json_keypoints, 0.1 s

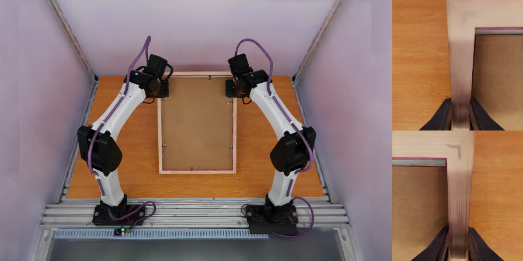R 455 -165 245, 57 -1 -82, 1 -100 1, 15. L 454 156 242, 57 0 -82, 1 -100 1, 15. Camera -163 4 967, 51 -1 -86, 0 -100 1
{"right": {"points": [387.5, -164.1, 343.4, 455.3, -147.6, 244.3, 455.5, -182.4, 244.8]}, "left": {"points": [385.8, 155.8, 341.0, 454.0, 138.2, 242.3, 453.8, 173.3, 242.2]}}

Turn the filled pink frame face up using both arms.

{"right": {"points": [389.0, -158.6, 387.9, 479.7, -148.7, 309.2, 479.8, -168.7, 309.3]}, "left": {"points": [384.0, 160.7, 386.5, 475.4, 152.0, 308.6, 475.2, 172.0, 308.7]}}
